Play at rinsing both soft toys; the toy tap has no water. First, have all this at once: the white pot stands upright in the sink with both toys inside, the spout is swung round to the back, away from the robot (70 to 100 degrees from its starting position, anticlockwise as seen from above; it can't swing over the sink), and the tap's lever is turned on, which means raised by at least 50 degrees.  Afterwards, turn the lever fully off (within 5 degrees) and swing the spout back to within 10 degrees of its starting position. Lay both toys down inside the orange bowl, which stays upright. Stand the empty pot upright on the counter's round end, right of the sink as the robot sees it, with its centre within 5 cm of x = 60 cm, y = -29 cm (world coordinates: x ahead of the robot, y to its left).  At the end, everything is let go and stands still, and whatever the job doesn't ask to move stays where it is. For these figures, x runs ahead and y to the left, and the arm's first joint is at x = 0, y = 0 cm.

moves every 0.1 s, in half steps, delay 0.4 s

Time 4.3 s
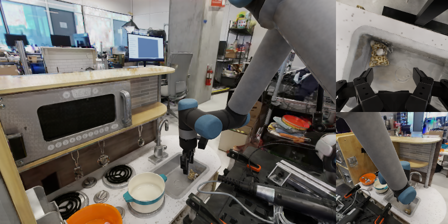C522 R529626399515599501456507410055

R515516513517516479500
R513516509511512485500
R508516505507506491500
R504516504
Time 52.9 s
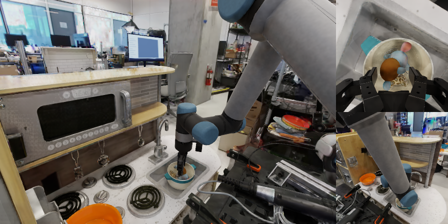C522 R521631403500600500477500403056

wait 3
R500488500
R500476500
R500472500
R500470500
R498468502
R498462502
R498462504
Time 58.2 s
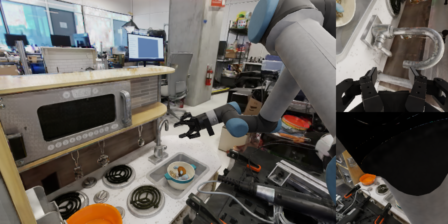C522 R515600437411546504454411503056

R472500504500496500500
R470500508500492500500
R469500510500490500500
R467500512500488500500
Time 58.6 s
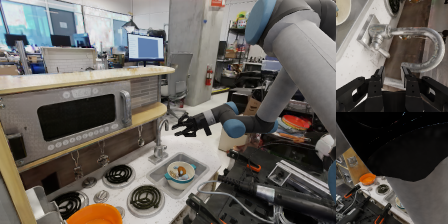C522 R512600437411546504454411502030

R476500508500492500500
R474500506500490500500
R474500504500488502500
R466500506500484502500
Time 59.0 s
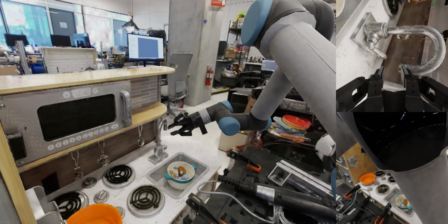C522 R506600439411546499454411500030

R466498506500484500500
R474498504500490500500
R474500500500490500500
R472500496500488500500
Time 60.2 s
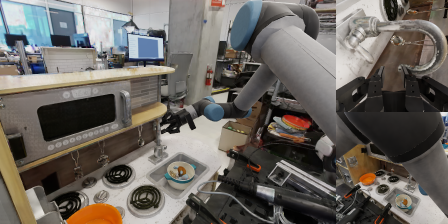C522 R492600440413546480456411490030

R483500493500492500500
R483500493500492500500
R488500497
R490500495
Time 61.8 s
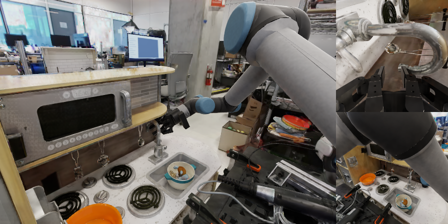C522 R484600435417545467458411483030

R494500494500496500500
R494500494
R494498496500496500500
R494500496
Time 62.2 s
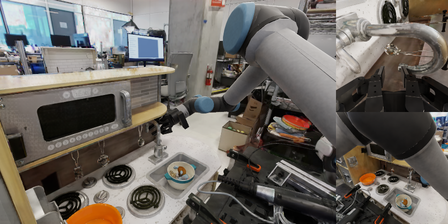C522 R483600435418545465458411483030

R496500496
R496500496
hold
hold
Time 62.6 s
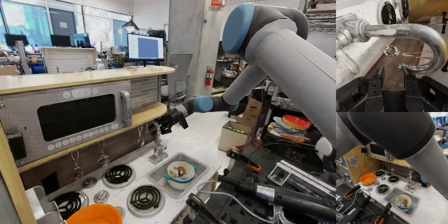C522 R482600434419545464458411482030

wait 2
R500502502502496500500
R507514512506488498500
R518530523514478497500
R526544530518470497500
R536548530520462499500
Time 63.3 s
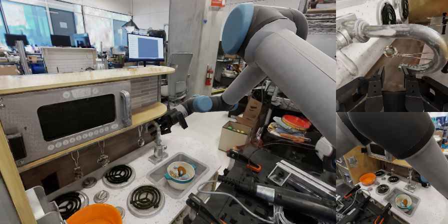C522 R482600434419545463458411482030

R542546525520458499500
R547538519518456503500
R545530511514458505500
R538520505508464505500
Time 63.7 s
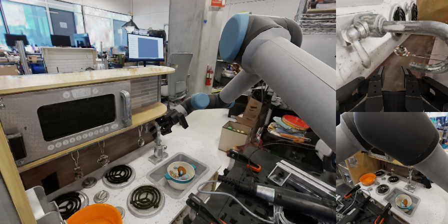C522 R486606438427551455461414467030

R526512502506478504500
R514506501502490502500
R506504502
hold
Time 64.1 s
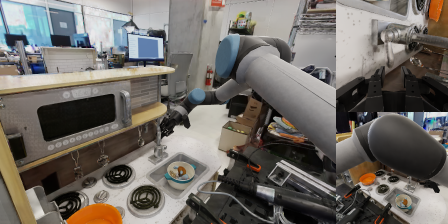C522 R493612441439554442475417450030

hold
hold
R495506492
R487512485
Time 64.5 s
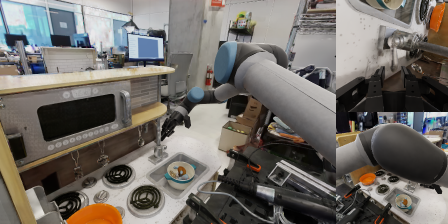C522 R495613441441554440477418448030

R480514477
R483508483
R483504481
R481502481
R481500479502500502500
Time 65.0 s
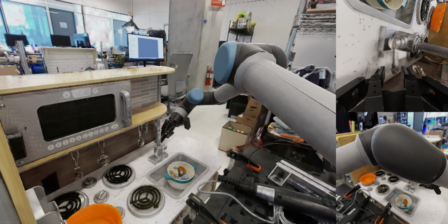C522 R493615439441554440477418448030

R489488487513490511500
R499474492521482521500
R506468496528476528500
R508470493526476528500
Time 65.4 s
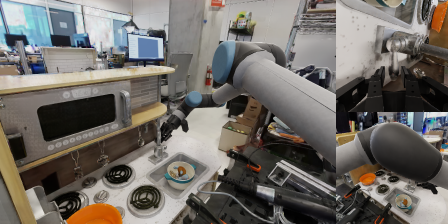C522 R490617435441554440477418448030

R508472495528476528500
R510472493528476526500
R512474493528476526500
R512476493528474526500
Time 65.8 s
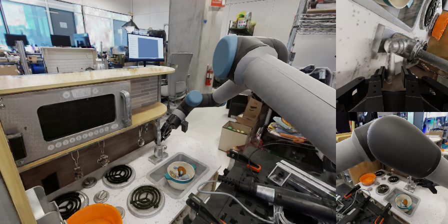C522 R491614433441554440496424435030

R514478493528474528500
R514480493528476528500
R512484495522482523500
R508486497515488515500
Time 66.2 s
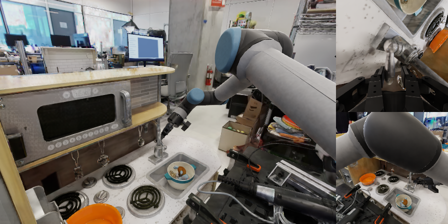C522 R493611431441554440519437425030

R506488500511490509500
R506488500509492509500
R504490500509492509500
R504488500509494509500
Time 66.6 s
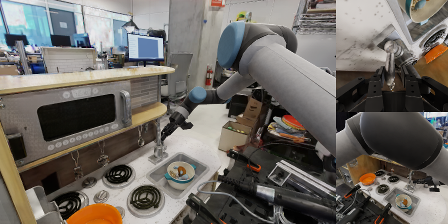C522 R495609430441554440536451421030

R502488500506496506500
R504488500506496506500
R502490500508494505500
R504490500511492507500
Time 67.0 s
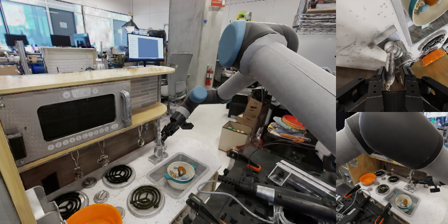C522 R496609429441554439543457420030

R504490500509492507500
R504490500509494509500
R504490500509494509500
R504490500509494507500
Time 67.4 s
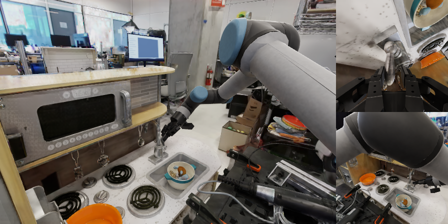C522 R496609429441554440546461420030

R502490502506496504500
R502490502
R500490502
R500490502
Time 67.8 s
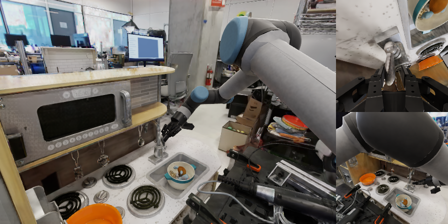C522 R497608428441554440552468421030

R500492502
R500494502
hold
hold
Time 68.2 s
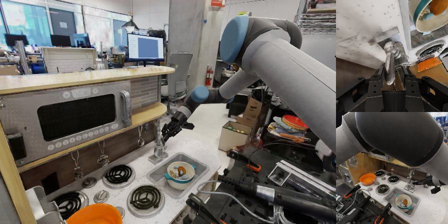C522 R497608428441555440553470421030

hold
hold
hold
R494504506491508493500
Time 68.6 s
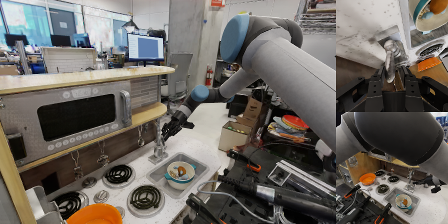C522 R497607429441555440553470421030

R487510513483516483500
R483514519474522476500
R481518517474522476500
R487514511483514485500
R488516507485514485500
R488518505481516481500
R486522507474522476500
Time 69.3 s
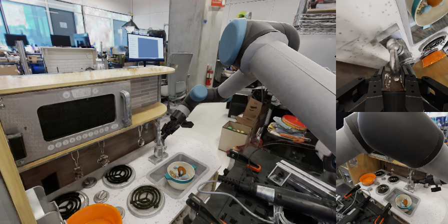C522 R495608432441555440539455420030

R488524505474522476500
R492518501483514485500
R492518501485512485500
R492518501485512485500
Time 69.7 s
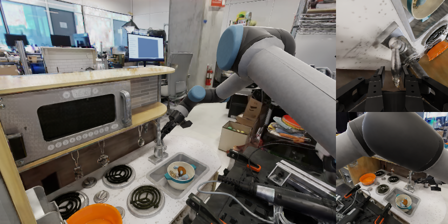C522 R493609434441555440525442422030

R492522501483514483500
R494520498485512485500
R494520498485512487500
R494520498485512487500
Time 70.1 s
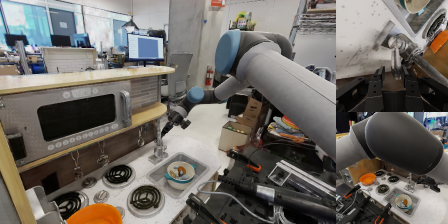C522 R492611435441555440511433427030

R494520498487510489500
R496518498489508491500
R496516498489508491500
R496516496489508491500
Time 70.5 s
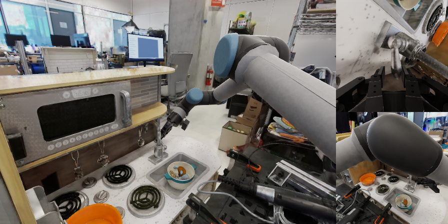C522 R491613435441555440501427432030

R496516496491508491500
R498516496491506493500
R498516496491506493500
R498514496494504494500
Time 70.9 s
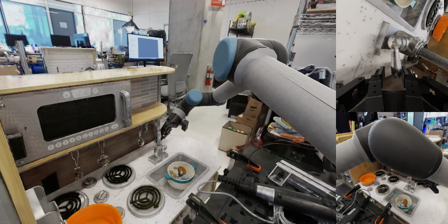C522 R491614436441554440493423437030

R498514496494504494500
R498516496494504494500
R498516496492506495500
R498516496493506492500
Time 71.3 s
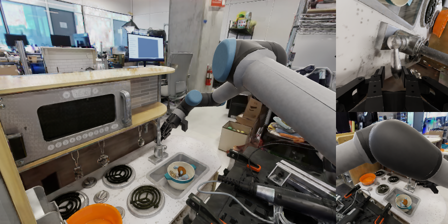C522 R491615436441555440487421441030

R498516496493506492500
R498518496491506493500
R498518494492506495500
R498516494494504494500
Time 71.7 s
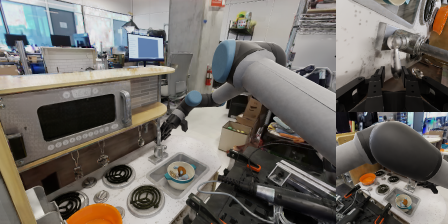C522 R490616436441554440482419444030

R500514496
R500510496
R500510496
R500510496
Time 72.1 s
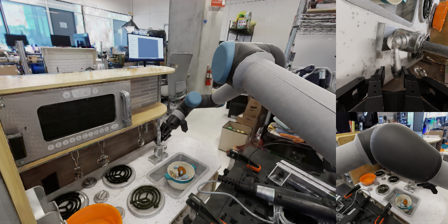C522 R490617436441555441476418448030

R498508496
R498506498
R498504498
hold
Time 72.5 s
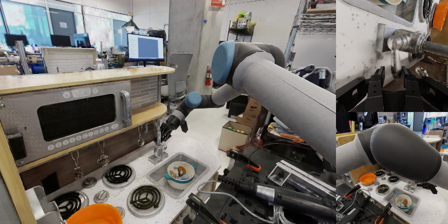C522 R490618436441555440476418448030

hold
hold
R506494504
R513484509500500502500
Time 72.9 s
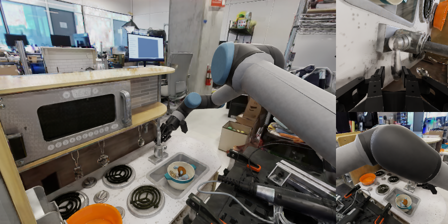C522 R490618436441555440476418449030

R517478515
R517472519502498504500
R513476515
R513476517
R515476521
R520472527
R522474525
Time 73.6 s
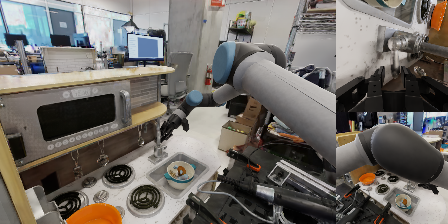C522 R493616438441554440477417449030

R515480517
R507488510
R502492506
R500492506
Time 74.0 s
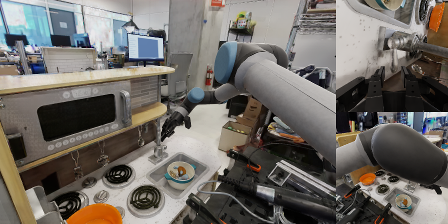C522 R496612441441554440477417449030

R500492504
R500492504
R500494502
R500496502
hold
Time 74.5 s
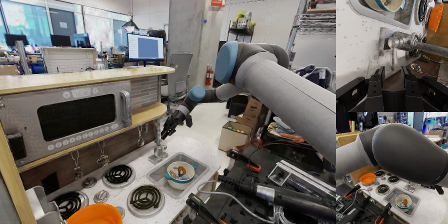C522 R497611442441554440477417448030

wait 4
R505494492506504498540
R511488483510506497540
R514482477514510495540
R513482479512510495540
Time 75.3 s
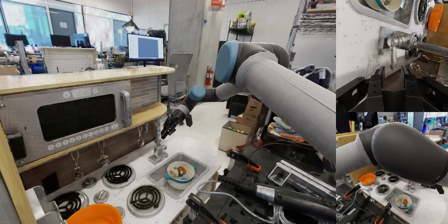C522 R497611442441554440477418448030

R512484477512510495531
R512484475512510495519
R514484475514510497508
R514484475514510495500
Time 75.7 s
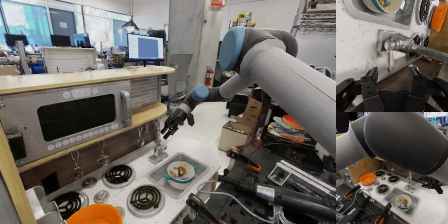C522 R499608439440559447473422444065

R514484477512510495500
R511488481508508495500
R511488481508508497500
R511488479510508497500
